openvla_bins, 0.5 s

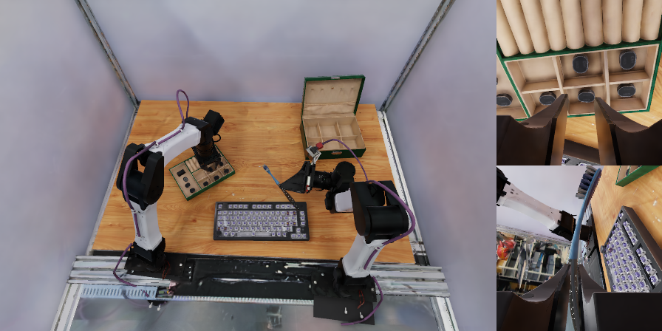R 116 63 895, -98 -16 11, 7 21 98, 9. L -146 3 1045, -8 32 94, 89 -40 21, 26. Camera 954, -3 -51 -86

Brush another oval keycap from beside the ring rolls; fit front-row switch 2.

128 128 128 128 128 128 0 127 128 137 128 122 119 77
